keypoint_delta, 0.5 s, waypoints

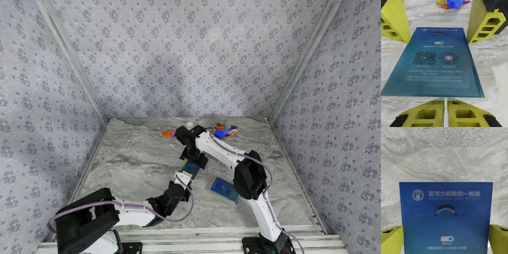R 28 724 421, 3 100 8, 89 1 -45, 75. L -4 735 338, 42 42 81, 89 -1 -46, 0. Camera 811, 1 73 68, 100 -1 0

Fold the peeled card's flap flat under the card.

R558488470498503455497497547 L418486527518522485429521515
